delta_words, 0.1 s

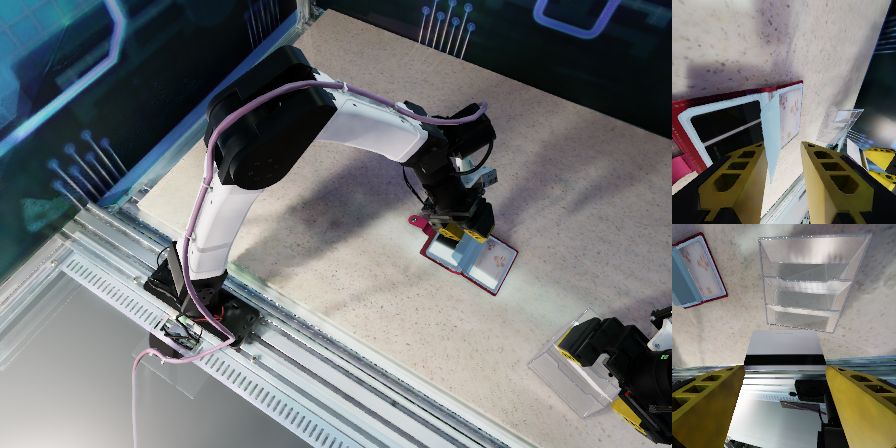R 331 579 95, -17 97 17, 66 24 -71, 84. L 231 653 337, 54 74 -40, 62 -67 -41, 34. Camera 705, 0 87 49, 100 0 0

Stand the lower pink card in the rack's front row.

R right 11 up 1 tipnear 2 cw 1 tipright 4 close 2 L right 0 open 1
